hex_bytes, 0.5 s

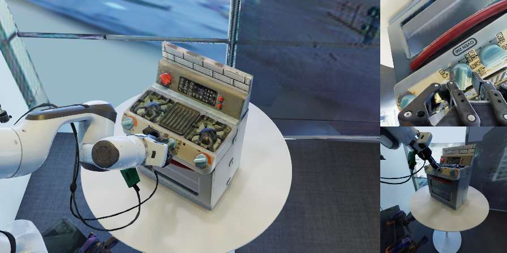R -75 972 749, 39 70 60, -49 -40 78, 33. Camera 1338, 0 76 65, 100 0 0

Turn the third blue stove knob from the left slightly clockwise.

8047FF802800800800FF9
